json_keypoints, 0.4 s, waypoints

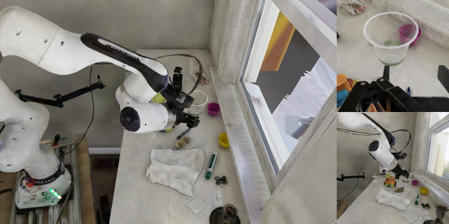R 582 -32 96, 72 41 -56, 48 -88 -1, 72. Camera 300 -603 742, 22 67 -71, 95 -32 0
{"arm": {"points": [495.2, -81.2, 163.5, 559.6, 7.8, 96.9, 604.0, -72.8, 95.6]}}

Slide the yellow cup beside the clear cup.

{"arm": {"points": [549.9, -154.6, 110.9, 647.0, -104.6, 43.1, 650.4, -196.8, 42.8]}}
